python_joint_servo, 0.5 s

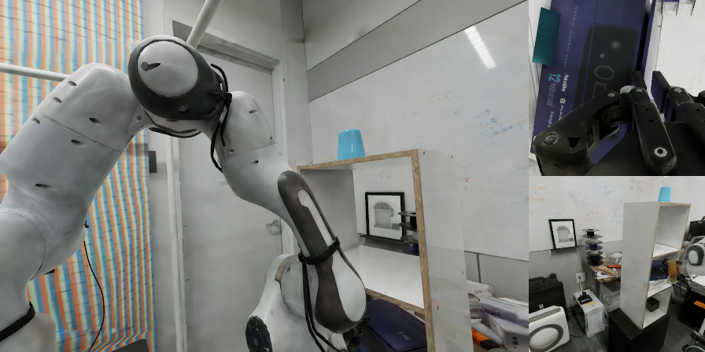R joints -21 32 3 -130 155 126 -85, 634 -127 -110, 94 7 -33, 33 3 94, 14. Camera 139 -447 254, 57 82 4, 82 -57 -6
arm.servo_j([-0.371, 0.557, 0.056, -2.275, 2.702, 2.194, -1.487])
arm.gripper.move(0.014)

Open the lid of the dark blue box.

arm.servo_j([-0.372, 0.562, 0.056, -2.250, 2.695, 2.213, -1.471])
arm.gripper.move(0.015)
